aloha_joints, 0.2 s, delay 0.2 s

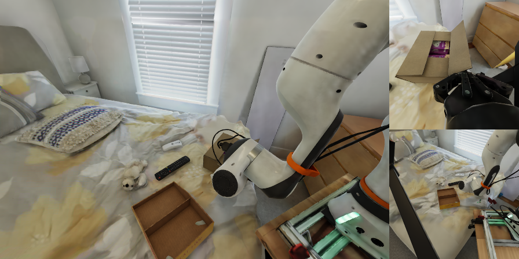R joints 58 30 -3 -136 -55 122 -18, 332 211 96, 40 -68 -62, -86 -52 1, 0. Camera 26 615 624, 74 -36 -56, -42 -91 4
[1.018, 0.524, -0.044, -2.366, -0.965, 2.129, -0.306, 0.00]

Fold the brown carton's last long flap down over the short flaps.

[0.972, 0.463, -0.058, -2.264, -0.906, 2.061, -0.488, 0.00]
